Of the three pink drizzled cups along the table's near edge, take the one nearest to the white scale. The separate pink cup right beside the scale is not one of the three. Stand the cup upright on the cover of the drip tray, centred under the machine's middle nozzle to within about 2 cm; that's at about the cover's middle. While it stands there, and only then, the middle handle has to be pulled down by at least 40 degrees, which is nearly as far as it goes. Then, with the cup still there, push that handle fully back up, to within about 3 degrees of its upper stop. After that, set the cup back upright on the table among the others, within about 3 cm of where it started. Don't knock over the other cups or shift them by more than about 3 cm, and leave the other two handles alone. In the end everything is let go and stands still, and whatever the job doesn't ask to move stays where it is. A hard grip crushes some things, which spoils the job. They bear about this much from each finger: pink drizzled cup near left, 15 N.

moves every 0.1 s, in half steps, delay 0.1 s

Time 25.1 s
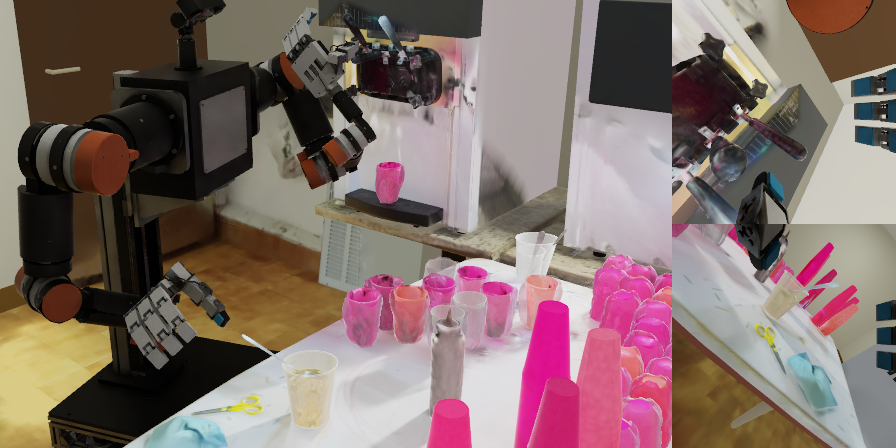C520 R437678593574562473535499594140e356672618 L502562800549486586414476545115e505651809

hold
hold
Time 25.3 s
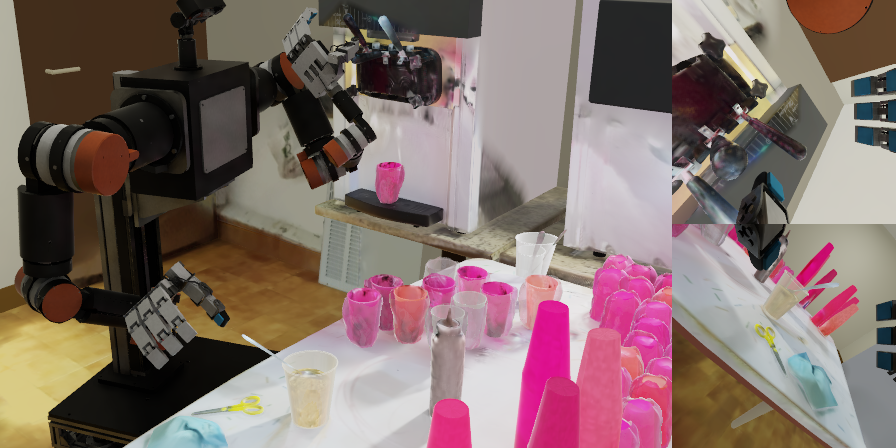C520 R437678593574562473535499594140e356672618 L502562800549486586414476545115e505651809

L494508494
L489516487
L488518485
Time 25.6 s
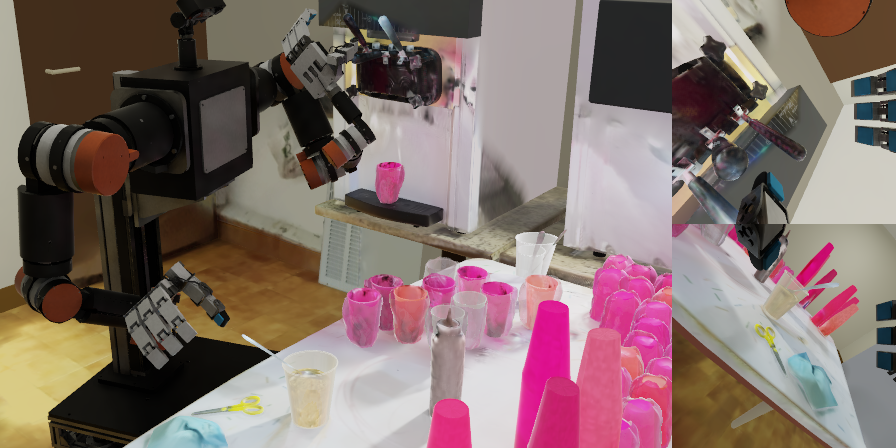C520 R437678593574562473535499594140e356672618 L501563799549486586414476545115e504651808

L488518485
L490520484
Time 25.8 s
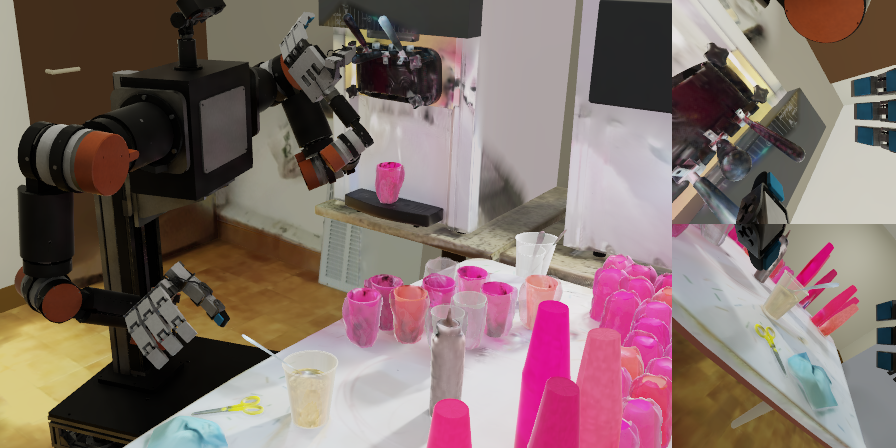C520 R437678593574562473535499594140e356672618 L500565797549486586414476545115e503652807

L491520486
L491522488
